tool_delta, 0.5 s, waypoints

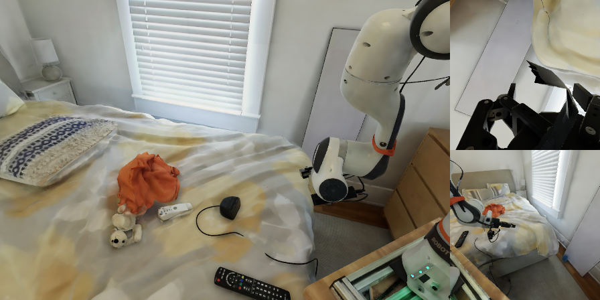R 400 573 755, 28 42 86, -91 40 10, 88. Camera 712, 2 56 83, 100 -4 0

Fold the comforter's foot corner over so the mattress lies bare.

R519390673493499500501
